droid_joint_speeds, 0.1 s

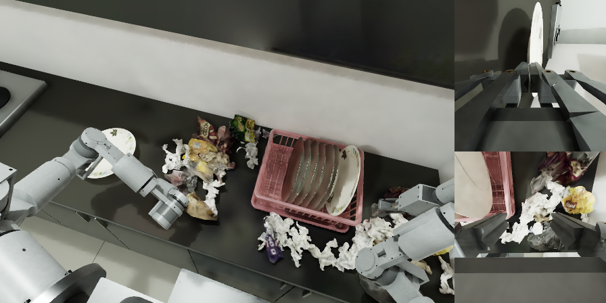R joints 147 -101 -51 -112 -46 139 -42, 446 -372 212, 16 0 -99, 1 -100 0, 67. L joints 35 67 15 -97 -45 127 92, 402 537 74, 30 87 -39, 10 38 92, 2. Camera 15 -10 981, 53 18 -83, 33 -94 0

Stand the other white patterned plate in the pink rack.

[0.00, 0.00, 0.00, 0.00, 0.00, 0.00, 0.00, 0.08, -0.40, 0.04, -0.58, -0.55, -0.25, 0.31, -0.02, 1.00]
